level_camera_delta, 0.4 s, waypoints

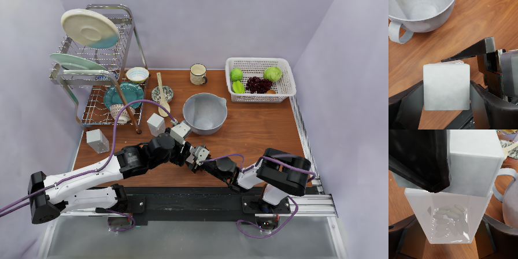R -19 853 349, -84 9 53, 50 -23 83, 57. L -38 764 337, 57 55 61, 76 -6 -65, 57. Camera 965, 1 88 48, 100 -1 0

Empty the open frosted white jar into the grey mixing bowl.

R506488501507510505459 L501478503499486493460
